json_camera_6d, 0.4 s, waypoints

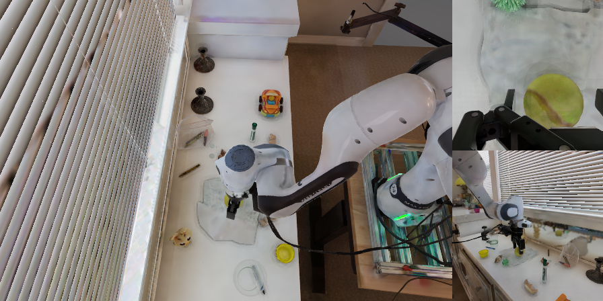R 33 171 979, 0 45 89, -27 86 -43, 88. Camera 989, 0 -45 -89
{"arm": {"position": [0.033, 0.171, 0.979], "rotation": [0.963, 0.242, -0.121, -0.271, 0.861, -0.430], "gripper": 0.088}}

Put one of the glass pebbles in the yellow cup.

{"arm": {"position": [0.019, 0.113, 0.929], "rotation": [0.949, 0.291, -0.120, -0.315, 0.849, -0.424], "gripper": 0.088}}
